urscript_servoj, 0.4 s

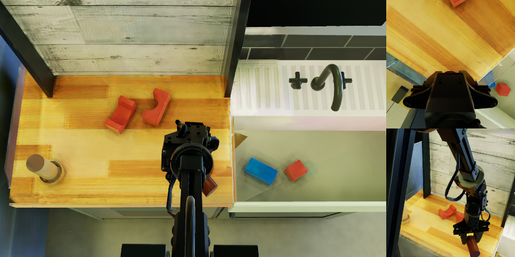R joints 0 22 29 3 39 -42, 293 -1 141, -1 1 -100, 65 -76 -1, 27. Camera 150 3 817, 30 -1 -95, 2 -100 1
servoj([0.0076, 0.3780, 0.5084, 0.0491, 0.6819, -0.7387])
rq_move(123)

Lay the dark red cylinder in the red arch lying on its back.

servoj([0.0095, 0.3628, 0.5147, 0.0420, 0.6737, -0.7297])
rq_move(176)
